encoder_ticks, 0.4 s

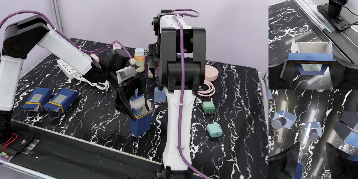R joints 22 115 103 -54 0 0, 416 -130 140, 39 16 -91, 39 -92 0, 55. L joints -46 117 66 24 70 25, 208 -127 115, -46 -87 -15, -88 47 0, 62. Camera -305 -324 651, 72 31 -63, 40 -92 0
2301,3354,3221,1433,2047,2047,55,1522,3378,2797,2323,2848,2334,62

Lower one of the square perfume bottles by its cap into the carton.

2301,3354,3221,1433,2047,2047,55,1544,3465,2752,2617,2907,2177,57
